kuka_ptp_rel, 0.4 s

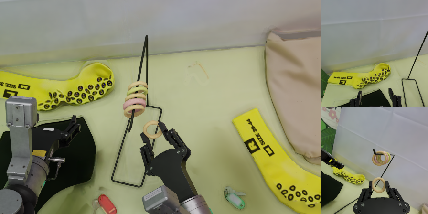R joints -4 28 -52 -122 -5 22 -33, 402 15 220, 94 35 -4, 34 -86 37, 33. L joints 8 18 2 -126 -23 60 7, 464 218 164, 80 -12 -59, -16 -99 -1, 70. Camera 172 21 983, 35 -3 -94, -8 -100 0

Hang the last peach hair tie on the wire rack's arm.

R: PTP_REL {A1 1.67, A2 0.29, A3 -7.85, A4 1.14, A5 -14.79, A6 -6.77, A7 -6.04}
R: GRIP(21.5)
